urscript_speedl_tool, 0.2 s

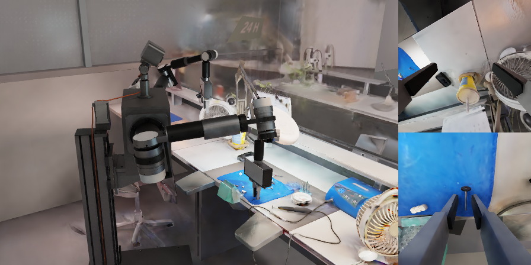R 254 839 1481, 0 100 0, 42 0 -91, 18. L 39 602 2041, 1 100 0, -15 0 99, 82. Base. Camera 861, 0 34 94, 100 0 0

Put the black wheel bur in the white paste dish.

speedl(in_tool([-0.001, 0.001, 0.008, 0.00, 0.00, 0.00]), a=5) # right
rq_move(199) # right
speedl(in_tool([0.000, 0.000, 0.000, 0.00, 0.00, 0.00]), a=5) # left
rq_move(2) # left
set_base([0.000, 0.000, 0.00])
